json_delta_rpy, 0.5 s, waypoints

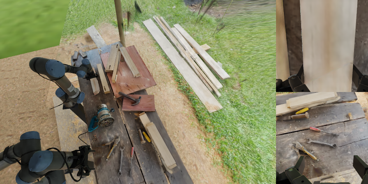R 377 -367 431, 46 -1 -89, 1 -100 2, 87. L 247 555 29, -2 -1 -100, -98 -20 2, 79. Camera 621 -463 1279, 9 52 -85, 99 -17 0

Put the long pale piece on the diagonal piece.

{"left": {"position": {"x": 16.5, "y": 8.4, "z": 108.4}, "rotation": {"roll": 0.3, "pitch": -0.5, "yaw": 0.6}, "grip": 1.00}}
